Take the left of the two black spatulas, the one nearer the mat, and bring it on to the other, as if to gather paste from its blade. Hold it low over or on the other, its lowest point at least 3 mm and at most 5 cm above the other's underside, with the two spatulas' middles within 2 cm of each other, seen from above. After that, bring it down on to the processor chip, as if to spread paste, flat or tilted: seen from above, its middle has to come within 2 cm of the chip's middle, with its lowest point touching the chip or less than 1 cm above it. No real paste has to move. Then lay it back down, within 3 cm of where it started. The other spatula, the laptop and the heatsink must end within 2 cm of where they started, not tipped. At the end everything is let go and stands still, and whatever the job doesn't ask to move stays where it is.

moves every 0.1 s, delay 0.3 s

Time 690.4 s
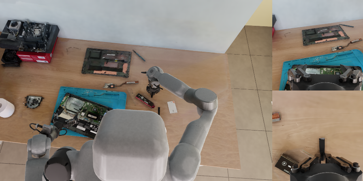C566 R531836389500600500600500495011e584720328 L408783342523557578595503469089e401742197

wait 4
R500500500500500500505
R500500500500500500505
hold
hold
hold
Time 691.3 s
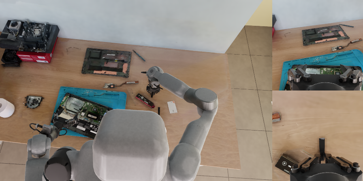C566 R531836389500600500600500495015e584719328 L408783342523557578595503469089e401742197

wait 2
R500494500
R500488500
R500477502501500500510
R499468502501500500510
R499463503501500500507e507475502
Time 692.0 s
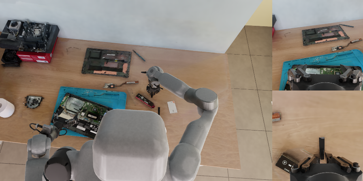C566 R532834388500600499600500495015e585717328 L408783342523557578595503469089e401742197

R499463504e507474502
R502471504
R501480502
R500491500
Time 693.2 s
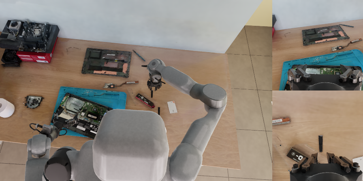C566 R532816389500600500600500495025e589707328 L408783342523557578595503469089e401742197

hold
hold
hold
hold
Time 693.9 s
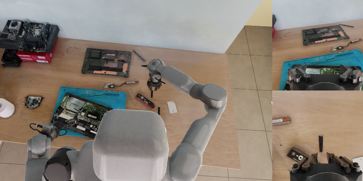C566 R532816389500600500600500495025e589707328 L408783342523557578595503469089e401742197

done
